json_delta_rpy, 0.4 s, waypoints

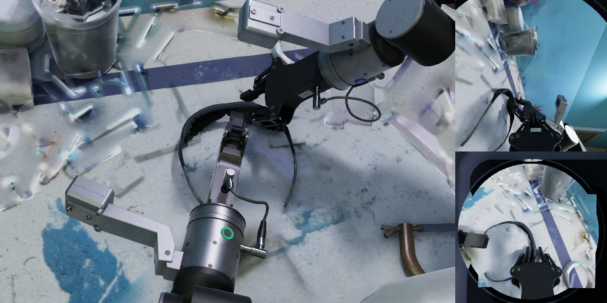R 479 -28 37, 24 53 -82, 94 -33 6, 25. L 406 22 124, 90 -41 -15, 13 -8 99, 0. Camera 23 211 754, 47 -23 -85, -24 -96 12

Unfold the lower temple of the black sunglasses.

{"right": {"position": {"x": -1.8, "y": -4.4, "z": 5.2}, "rotation": {"roll": -0.1, "pitch": 0.0, "yaw": 0.0}, "grip": 0.39}, "left": {"rotation": {"roll": 0.1, "pitch": 0.0, "yaw": -0.1}}}
